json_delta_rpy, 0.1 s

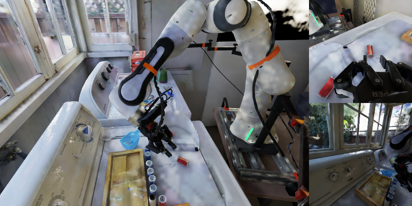R 378 249 52, -75 31 -58, 38 92 -1, 43. Camera 385 679 558, 12 -83 -54, -99 -15 0

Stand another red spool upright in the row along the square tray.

{"arm": {"position": {"x": -5.6, "y": 2.4, "z": -4.3}}}
